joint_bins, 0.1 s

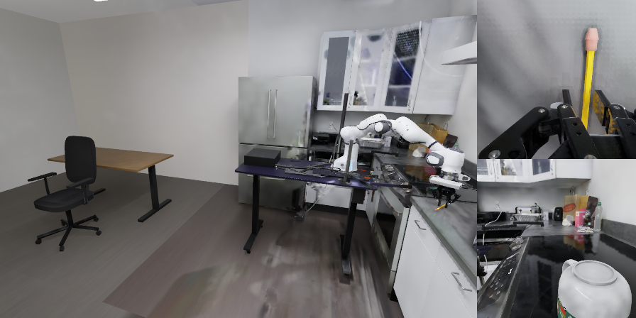R joints -50 59 -4 -64 4 125 -107, 470 -616 20, 0 -3 -100, -79 61 -2, 30. Camera -268 -2271 687, -32 91 -27, 94 33 0

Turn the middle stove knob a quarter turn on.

128 122 128 130 128 120 128 89
